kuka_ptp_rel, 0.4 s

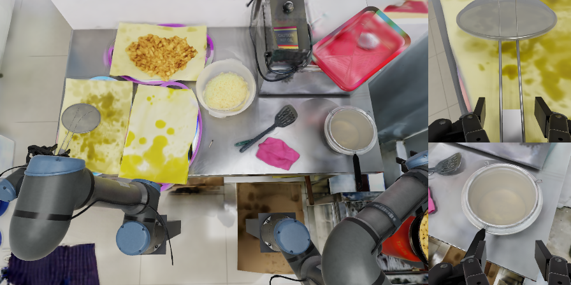R joints -150 -88 -108 -69 126 -81, 261 -687 287, 55 22 -81, 38 -92 0, 54. L joints -8 -105 -129 -40 47 109, 368 661 62, 67 -14 -73, -38 -91 -17, 54. Camera 73 -6 1217, 26 0 -96, -2 -100 0

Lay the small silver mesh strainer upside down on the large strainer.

L: PTP_REL {A1 0.00, A2 0.01, A3 -0.35, A4 0.86, A5 -0.05, A6 -0.70}
L: GRIP(14.0)
